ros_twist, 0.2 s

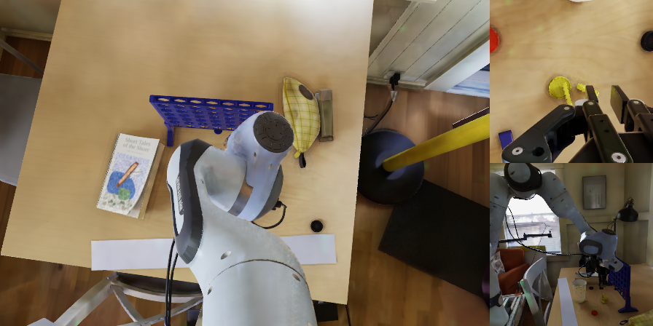R 559 89 92, 1 29 -96, 23 93 28, 21. Camera 420 41 968, 16 -1 -99, -6 -100 0

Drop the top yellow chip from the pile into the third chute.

twist: {linear: {x: 0.007, y: 0.012, z: -0.025}, angular: {x: -0.16, y: -0.08, z: 0.69}}
gripper: {position: 0.021}
